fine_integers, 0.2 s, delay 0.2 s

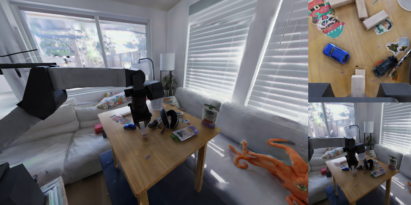R 505 -105 58, 23 45 -86, 94 -34 7, 22. Camera 288 -477 355, 57 73 -38, 78 -63 -3
50498,-10525,5757,-22944,-16342,-6878,2162

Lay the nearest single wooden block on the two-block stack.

50715,-10742,5441,-23056,-16289,-6897,5191
